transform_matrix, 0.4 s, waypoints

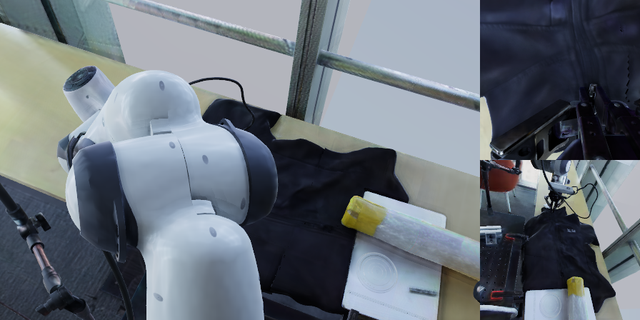R 473 400 69, 4 -27 -96, -100 -4 -3, 12. Camera 54 -2 1036, 48 21 -85, 40 -92 0
matrix: 0.031 -0.999 0.039 0.473 -0.963 -0.040 -0.266 0.400 0.267 -0.029 -0.963 0.069; gripper: 0.012

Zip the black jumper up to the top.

matrix: 0.046 -0.999 0.009 0.467 -0.964 -0.047 -0.260 0.404 0.261 0.003 -0.965 0.067; gripper: 0.000
